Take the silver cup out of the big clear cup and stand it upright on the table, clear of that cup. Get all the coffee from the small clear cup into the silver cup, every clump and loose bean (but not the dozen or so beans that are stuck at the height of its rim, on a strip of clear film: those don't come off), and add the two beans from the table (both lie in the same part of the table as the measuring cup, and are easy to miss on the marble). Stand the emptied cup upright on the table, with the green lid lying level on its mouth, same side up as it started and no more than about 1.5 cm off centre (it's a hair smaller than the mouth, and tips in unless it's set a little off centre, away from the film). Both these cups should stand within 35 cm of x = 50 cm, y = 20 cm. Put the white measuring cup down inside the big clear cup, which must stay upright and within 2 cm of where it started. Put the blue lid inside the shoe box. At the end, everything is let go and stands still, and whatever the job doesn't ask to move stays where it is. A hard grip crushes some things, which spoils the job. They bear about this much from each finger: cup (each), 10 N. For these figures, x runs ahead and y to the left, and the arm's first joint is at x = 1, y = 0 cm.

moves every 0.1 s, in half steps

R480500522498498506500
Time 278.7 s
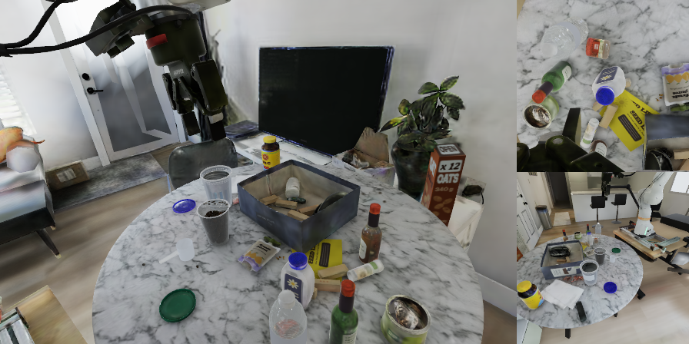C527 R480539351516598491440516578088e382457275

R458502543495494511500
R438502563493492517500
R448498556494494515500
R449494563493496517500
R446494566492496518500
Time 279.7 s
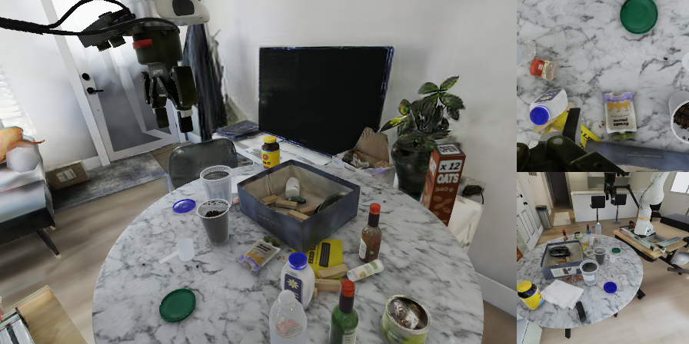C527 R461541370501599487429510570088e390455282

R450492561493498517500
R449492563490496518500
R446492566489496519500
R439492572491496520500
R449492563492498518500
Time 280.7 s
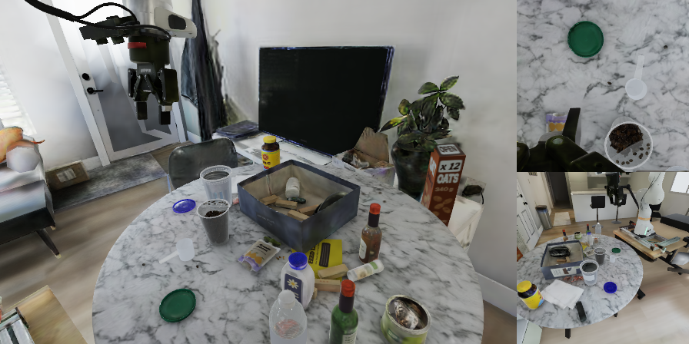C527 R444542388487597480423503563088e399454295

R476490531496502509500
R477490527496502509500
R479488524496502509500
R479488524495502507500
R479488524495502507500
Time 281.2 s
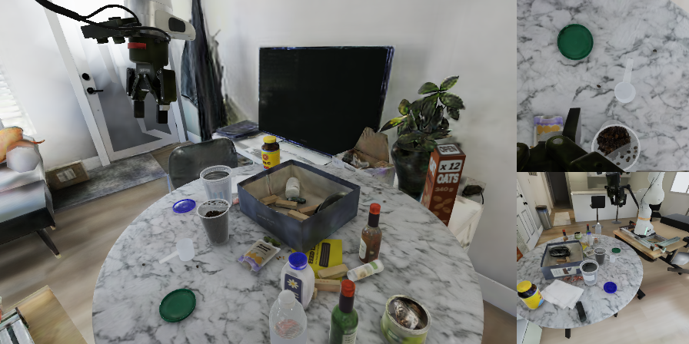C527 R441542391484596479422501562088e401454298

R482490521495502507500
R487490516496502505500
R490490513496504505500
R492488509496504505500
R492488509497504503500
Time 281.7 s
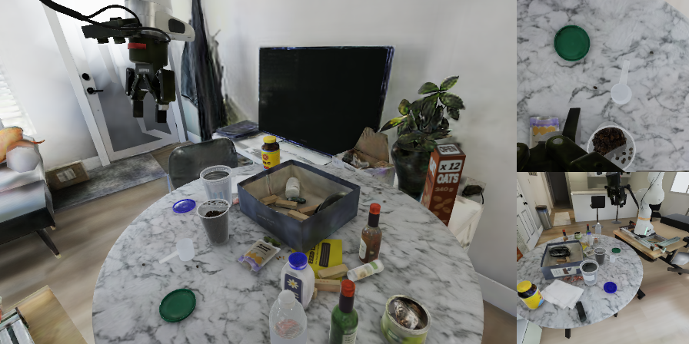C527 R440542392483596478422501562088e402454300

R492488508
R494490508
R495494507
R498498504
hold
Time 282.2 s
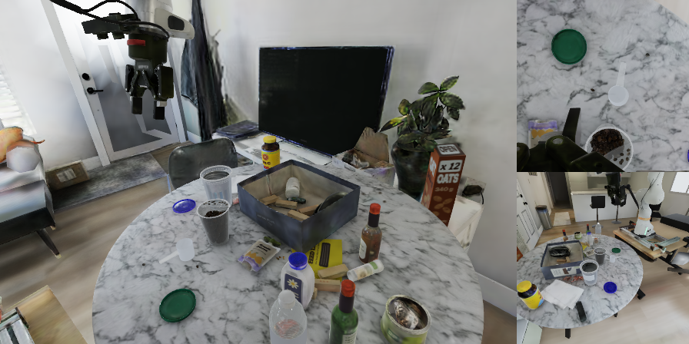C527 R439541394482596477422501563088e403454301

hold
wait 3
R506518522503496499500
R511536544505490498500
R517554566508486497500
R518550560508488497500
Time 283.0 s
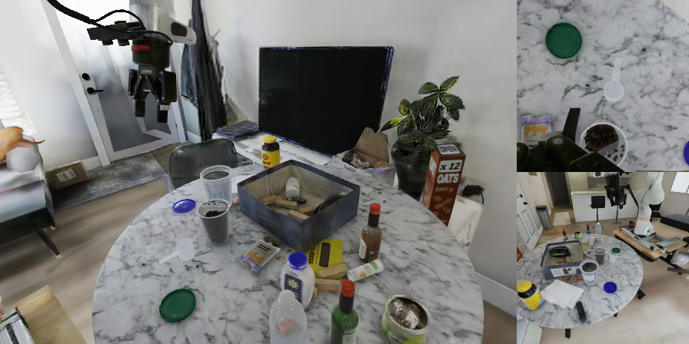C527 R439545398482596478422500562088e405455304

R524556565509484495500
R531556570509482493500
R536560579512480492500
R532546562508482491500
R533550564508480491500
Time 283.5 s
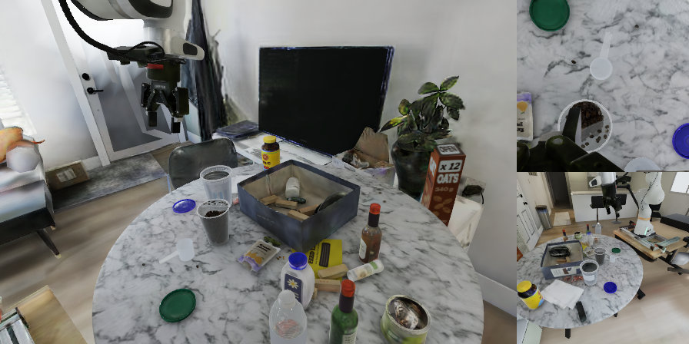C527 R441554409483597481418497558088e410457313

R535552570510478491500
R536558579511478490500
R532548562508480491500
R532552566508480491463
R533554571510478491463
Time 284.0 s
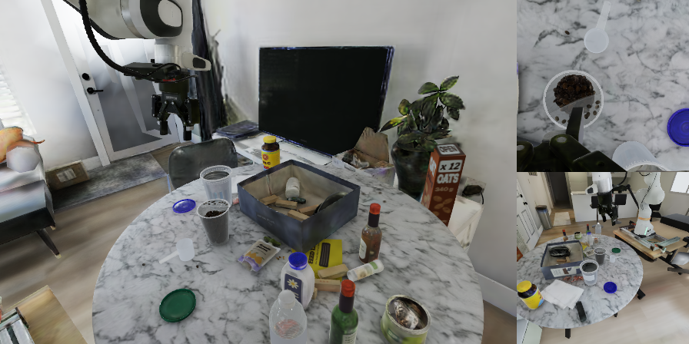C527 R443563419487598484414497552080e415461321

R535558580511478490466
R531546564510480491476
R532550568510480491486
R534552573510478491500
R534556582511478490500
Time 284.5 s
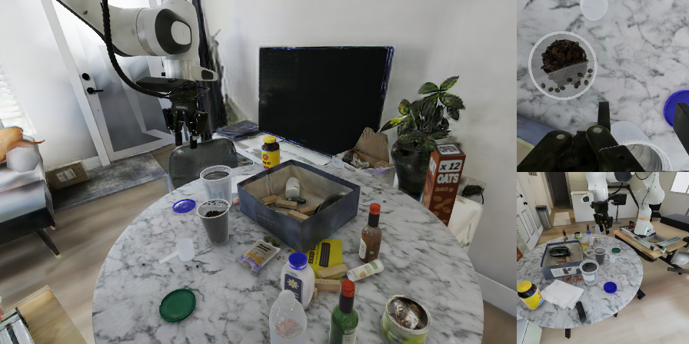C527 R446572430490599487411497545050e419466329

R530546567510480491500
R528550571510480491500
R531552574511478490500
R533556584511476490500
R529544569510480491500
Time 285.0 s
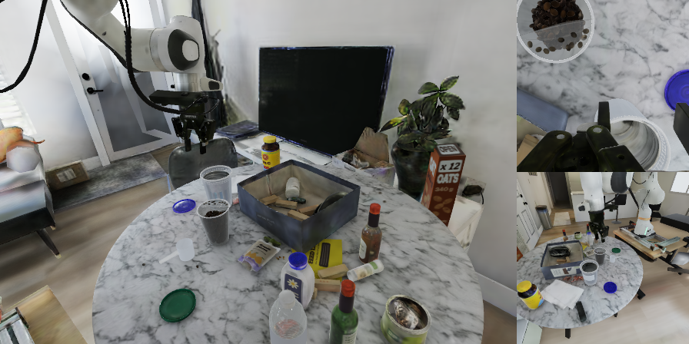C527 R449581441493599491408497538050e423473338

R529548574510480491500
R532552577511478490500
R534554582513476490500
R528546571510480491500
R528542566510480491500
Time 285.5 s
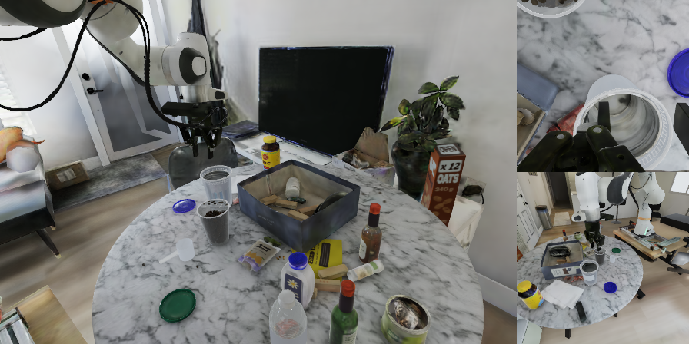C527 R451590452495600494405497532050e426481346

R529534560510482491500
R526528557510482491500
R526524550508484491500
R524520545508484491500
R522518540508484491500
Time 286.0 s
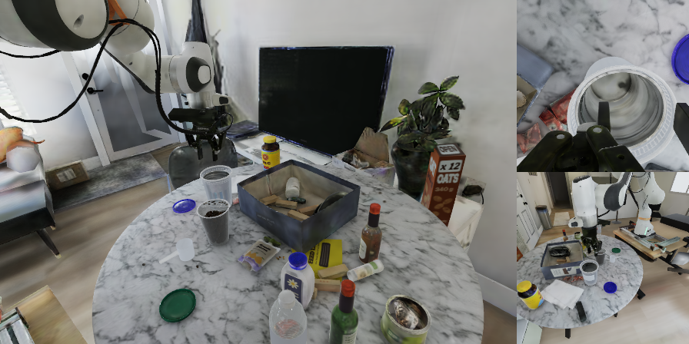C527 R453595458496600496404497528050e428488350

R522516535508486491500
R521514533507486490500
R521512533507486490500
R521512533507486490500
R520510528506486492500
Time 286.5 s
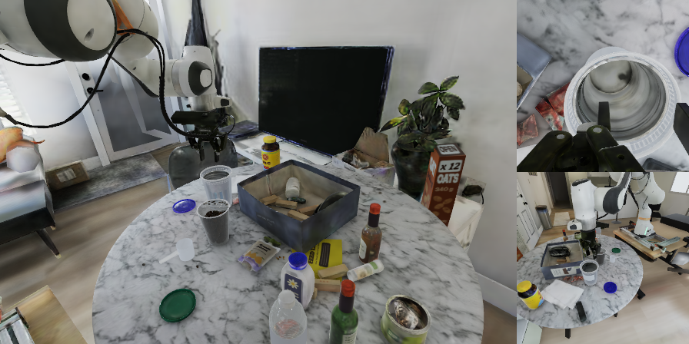C527 R453597461497600497404497526050e429491352

R520506524506488492500
R520504519506488492500
R520500515506490492500
R518500514506490492500
R516498513506490492500
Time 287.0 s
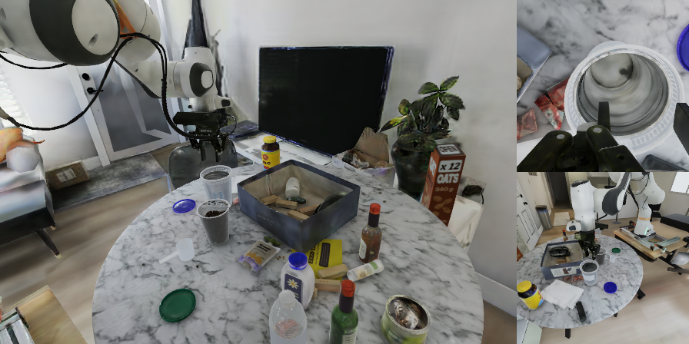C527 R454598463497600498403498525050e429492353

R515500511503490493500
R510500507502494494500
R505502504
hold
hold
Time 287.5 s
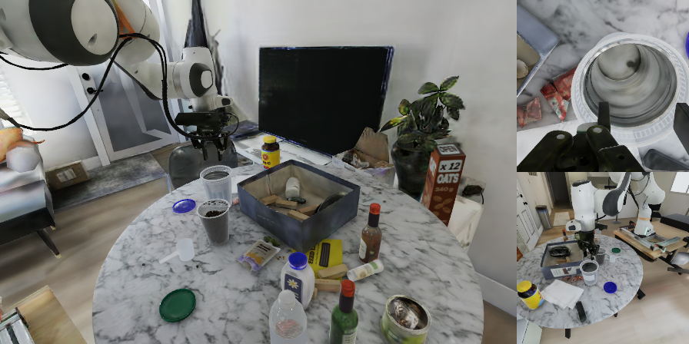C527 R456598464500600500402500521050e428492353

hold
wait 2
R499526502500506500500
R499554506500512500500
R499578508500516500500
R498588510500518500500
